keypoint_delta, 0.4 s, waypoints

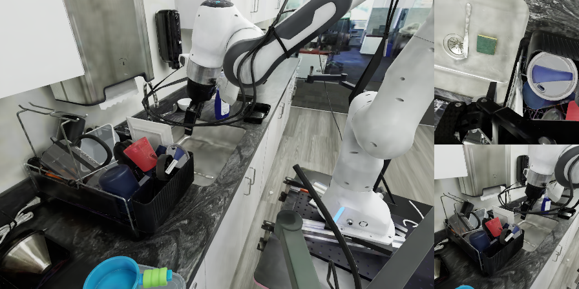R -77 331 647, -23 95 20, -22 15 -96, 88. Camera 741, 0 53 85, 100 0 0

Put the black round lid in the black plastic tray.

R449514414480499501483494490
